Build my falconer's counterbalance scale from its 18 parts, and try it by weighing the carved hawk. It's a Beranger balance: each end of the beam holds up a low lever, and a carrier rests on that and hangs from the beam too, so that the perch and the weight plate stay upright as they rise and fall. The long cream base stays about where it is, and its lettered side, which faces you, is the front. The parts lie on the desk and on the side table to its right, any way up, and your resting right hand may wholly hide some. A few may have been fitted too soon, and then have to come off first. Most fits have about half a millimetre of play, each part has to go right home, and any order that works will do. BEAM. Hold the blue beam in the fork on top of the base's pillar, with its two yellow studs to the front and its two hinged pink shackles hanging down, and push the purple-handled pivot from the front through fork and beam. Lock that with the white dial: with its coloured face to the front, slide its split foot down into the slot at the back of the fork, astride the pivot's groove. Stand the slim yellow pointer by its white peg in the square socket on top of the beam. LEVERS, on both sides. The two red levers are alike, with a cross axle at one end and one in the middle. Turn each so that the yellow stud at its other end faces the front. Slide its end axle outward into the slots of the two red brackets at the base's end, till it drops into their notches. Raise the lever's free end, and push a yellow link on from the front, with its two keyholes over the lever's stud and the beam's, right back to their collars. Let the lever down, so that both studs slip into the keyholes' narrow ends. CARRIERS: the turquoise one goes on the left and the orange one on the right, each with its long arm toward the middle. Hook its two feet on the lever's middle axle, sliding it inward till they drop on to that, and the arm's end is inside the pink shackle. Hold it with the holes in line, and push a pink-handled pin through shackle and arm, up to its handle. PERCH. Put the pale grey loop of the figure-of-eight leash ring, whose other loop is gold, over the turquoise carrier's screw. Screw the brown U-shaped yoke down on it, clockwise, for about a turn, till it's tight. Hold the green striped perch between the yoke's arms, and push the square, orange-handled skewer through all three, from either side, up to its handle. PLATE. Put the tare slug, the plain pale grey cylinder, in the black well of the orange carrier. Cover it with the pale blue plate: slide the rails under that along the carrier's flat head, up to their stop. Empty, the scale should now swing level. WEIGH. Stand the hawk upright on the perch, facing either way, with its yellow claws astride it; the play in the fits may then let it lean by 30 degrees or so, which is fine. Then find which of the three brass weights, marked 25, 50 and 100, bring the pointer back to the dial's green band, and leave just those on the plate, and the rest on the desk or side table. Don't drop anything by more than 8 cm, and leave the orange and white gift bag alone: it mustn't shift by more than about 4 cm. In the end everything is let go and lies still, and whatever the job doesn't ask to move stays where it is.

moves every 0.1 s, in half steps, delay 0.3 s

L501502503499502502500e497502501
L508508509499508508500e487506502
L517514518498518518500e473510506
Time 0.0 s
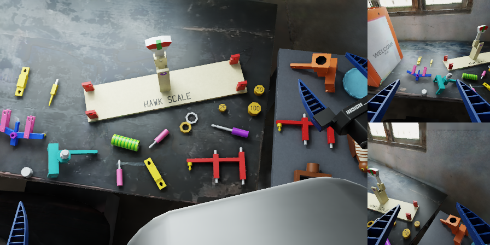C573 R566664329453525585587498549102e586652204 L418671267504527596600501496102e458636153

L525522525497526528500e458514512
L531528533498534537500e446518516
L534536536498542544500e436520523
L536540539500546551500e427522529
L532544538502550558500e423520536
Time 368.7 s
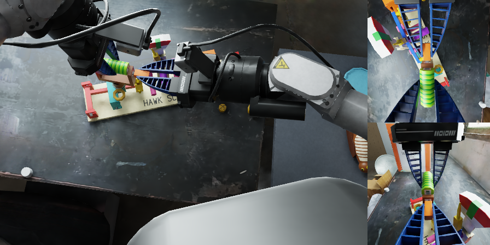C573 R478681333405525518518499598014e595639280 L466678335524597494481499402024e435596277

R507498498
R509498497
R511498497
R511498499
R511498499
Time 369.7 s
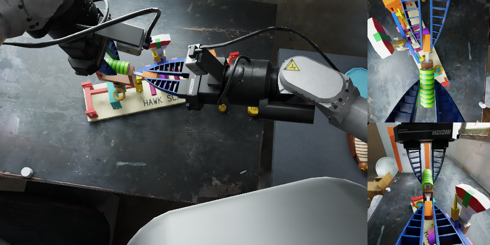C573 R482681332405523519519501598014e597640277 L466678335524597494481499402024e435596277

R509498499
R509498499
R511498497
R513498498
R507496498
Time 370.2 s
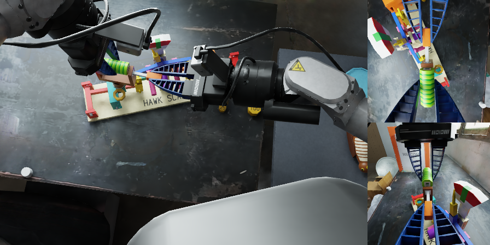C573 R485681332405523519519501598014e598640276 L466678335524597494481499402024e435596277

R507496498
R509496499
R511498497
R509498499
R509496499
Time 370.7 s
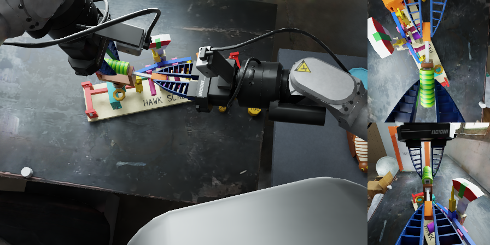C573 R487681331405523519519501598014e600640275 L466678335524597494481499402024e435596277

R511496499
R511496497
R507496498
R507496498
R509496499
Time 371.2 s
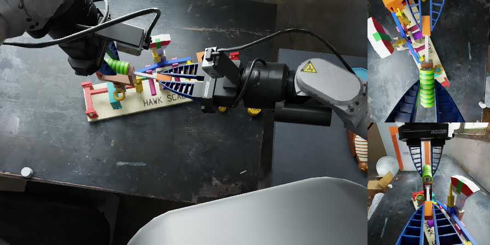C573 R490681331405523519519501598014e602639273 L466678335524597494481499402024e435596277

R511496497
R507496498
R509496499
R509496499
R511496497
